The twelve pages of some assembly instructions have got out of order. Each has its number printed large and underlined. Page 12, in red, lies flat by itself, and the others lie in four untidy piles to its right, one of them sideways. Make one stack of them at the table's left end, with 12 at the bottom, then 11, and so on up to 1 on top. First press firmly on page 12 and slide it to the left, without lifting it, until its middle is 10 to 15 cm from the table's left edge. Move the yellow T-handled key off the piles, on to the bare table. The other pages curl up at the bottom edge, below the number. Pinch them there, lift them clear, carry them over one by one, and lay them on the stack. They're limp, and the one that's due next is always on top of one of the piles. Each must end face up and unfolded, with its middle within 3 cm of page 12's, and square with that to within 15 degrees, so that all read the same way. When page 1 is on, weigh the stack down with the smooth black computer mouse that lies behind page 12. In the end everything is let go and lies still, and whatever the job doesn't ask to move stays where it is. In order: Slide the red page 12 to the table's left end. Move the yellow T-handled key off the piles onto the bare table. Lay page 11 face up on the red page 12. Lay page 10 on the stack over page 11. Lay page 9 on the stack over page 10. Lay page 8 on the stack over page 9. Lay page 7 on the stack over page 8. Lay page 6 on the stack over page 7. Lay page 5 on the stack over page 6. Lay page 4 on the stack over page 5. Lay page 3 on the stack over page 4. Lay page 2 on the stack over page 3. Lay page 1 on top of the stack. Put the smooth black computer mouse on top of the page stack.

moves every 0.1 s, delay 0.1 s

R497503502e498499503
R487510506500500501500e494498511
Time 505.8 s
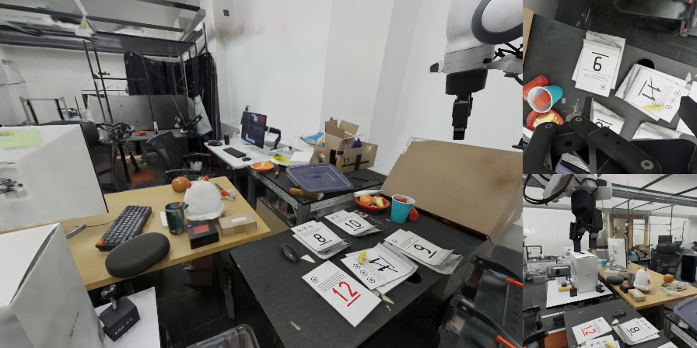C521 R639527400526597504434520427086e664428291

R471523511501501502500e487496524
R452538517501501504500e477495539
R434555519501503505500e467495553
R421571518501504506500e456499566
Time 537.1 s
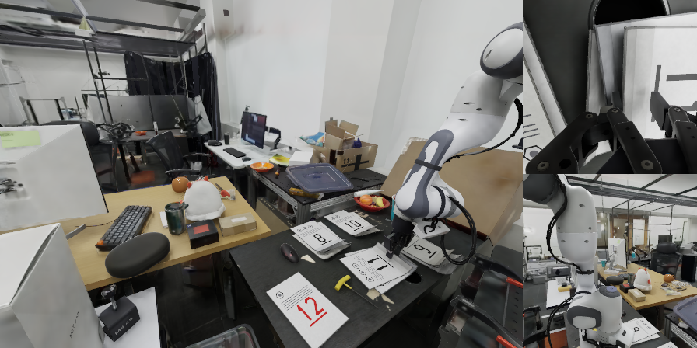C521 R626646413490599496408489463035e647479377

R502510504
R503509504500499498465
R502508504500499498465
R502506503500499498468
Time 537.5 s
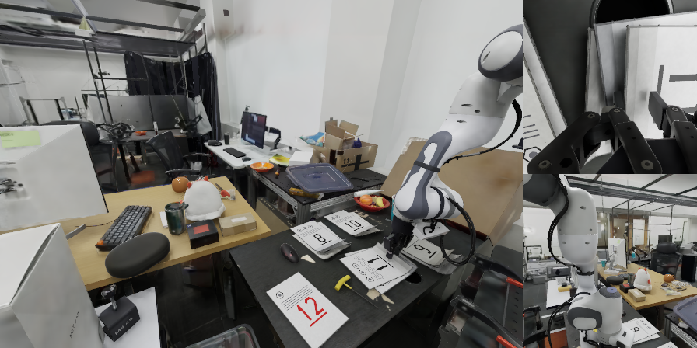C521 R626647414491599497408490463027e646481378

R501503502500500499478
R501501500500500499488
hold
hold
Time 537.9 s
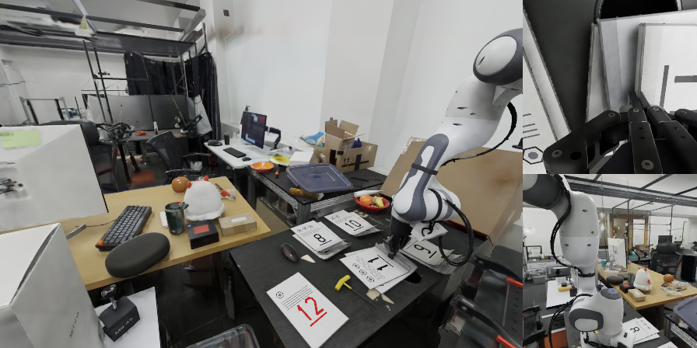C521 R626649415492600497408491461002e645482378

hold
hold
hold
hold
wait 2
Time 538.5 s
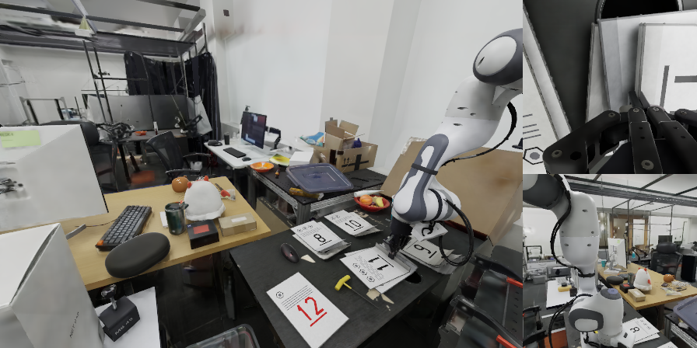C521 R627649415492600497408492462002e645482378

hold
hold
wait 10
R499495500
R499492500
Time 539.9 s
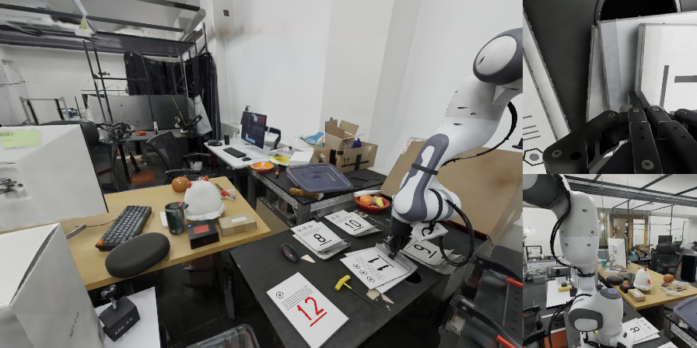C521 R626649414492600497408492462002e645481378

R497472500
R495453499
R492435497
R490424494
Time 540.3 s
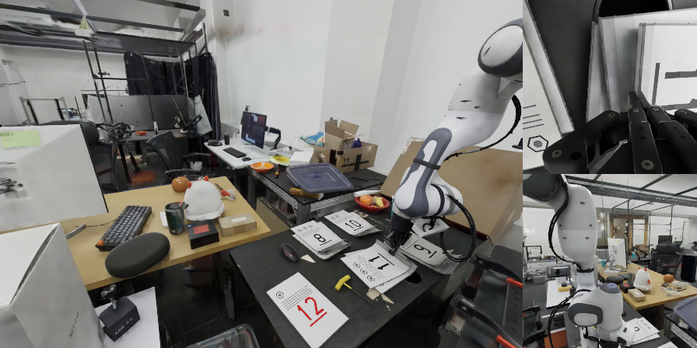C521 R626642415492600498408492462002e644476375

R486419490
R484419487
R483420486
R482422485
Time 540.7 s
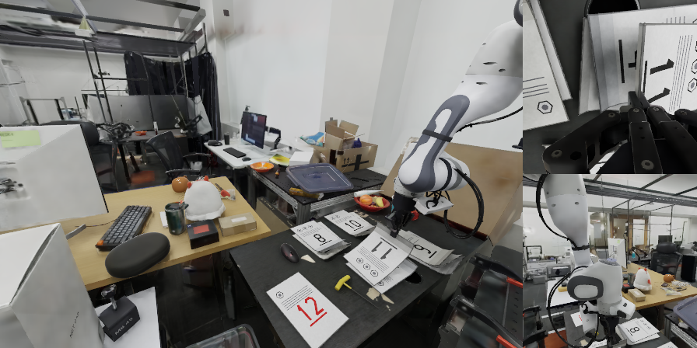C521 R622621414493600498408493461002e644458364

R482430486499506501498
R482437487499512501498
R477449487499519501498
R471458487499523501498
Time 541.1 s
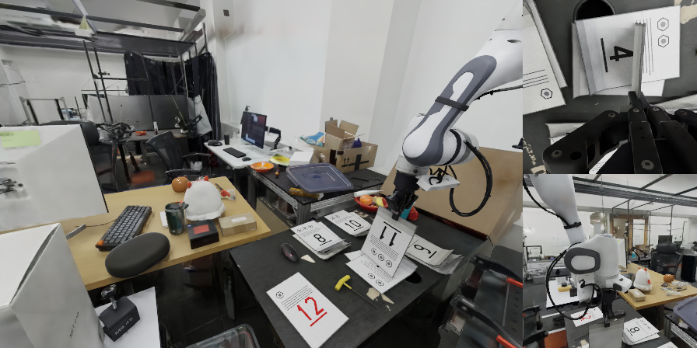C521 R618601412493600498406493468002e643444350

R463469486499525501498
R458477485499525500498
R455485485499524500498
R454491486500523500498
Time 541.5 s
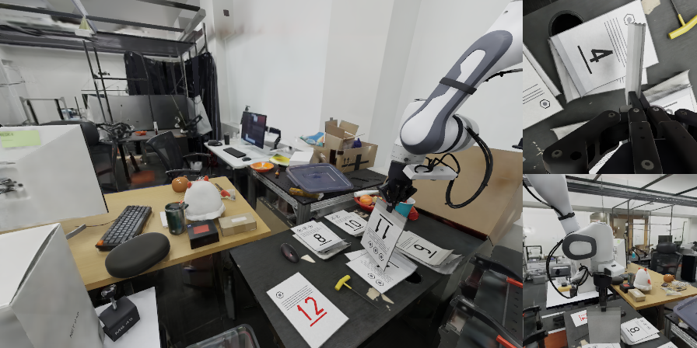C521 R607592407493600499401493492002e640438341

R467495492500517501498
R468498493500517501498
R466499495500519501498
R460500494501521501498
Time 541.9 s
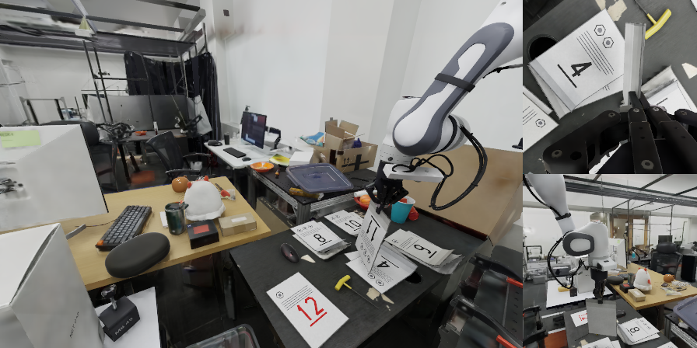C521 R595590402494600500401494512002e636437337

R453500494501522501498
R450501495501522501498
R449503496502522501498
R449505498502522501498
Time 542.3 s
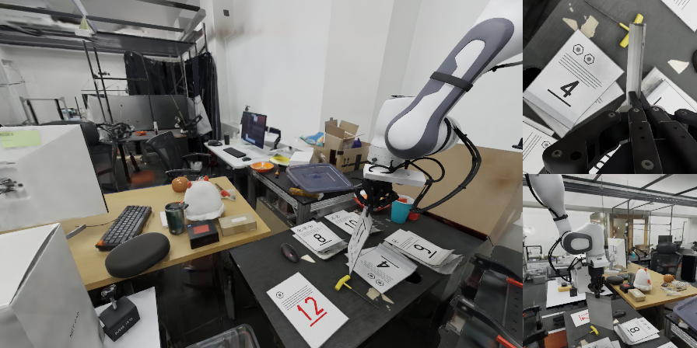C521 R583589396494600501406494534002e631437335

R449507499501522500498
R449508499501522501498
R449509499501522501498
R449509499501522501498
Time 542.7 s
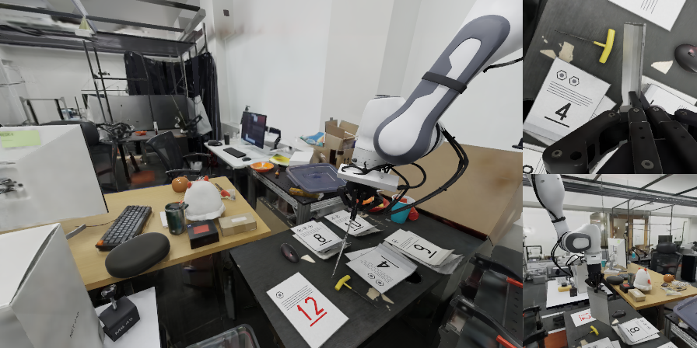C521 R569589392494600504417493555002e625439333

R449509499501522500498
R448510498501522500498
R448511498501522500498
R448512497500517500498
